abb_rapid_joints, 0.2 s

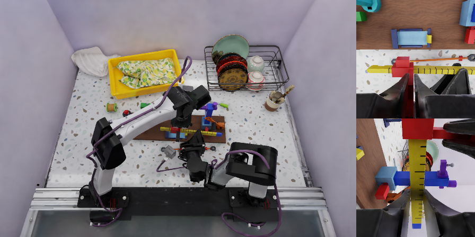R joints 74 103 21 72 65 -77, 243 -76 117, 99 15 -8, 9 -6 99, 18. L joints -55 114 109 -74 -21 -48, 260 -2 161, 40 5 -92, -6 -99 -8, 8. Camera -159 8 966, 49 -1 -87, 0 -100 1
T_ROB_R: MoveAbsJ [73.6,103.2,21.4,72.5,64.7,-77.3], vmax, fine, tool0;
T_ROB_R: g_MoveTo 17.7;
T_ROB_L: MoveAbsJ [-55.0,113.5,109.0,-73.9,-21.2,-48.3], vmax, fine, tool0;
T_ROB_L: g_MoveTo 7.8;

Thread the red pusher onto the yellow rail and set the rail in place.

T_ROB_R: MoveAbsJ [73.5,102.7,20.9,72.3,62.7,-77.8], vmax, fine, tool0;
T_ROB_R: g_MoveTo 2.7;
T_ROB_L: MoveAbsJ [-55.4,113.7,109.2,-72.0,-19.7,-48.6], vmax, fine, tool0;
T_ROB_L: g_MoveTo 0.0;
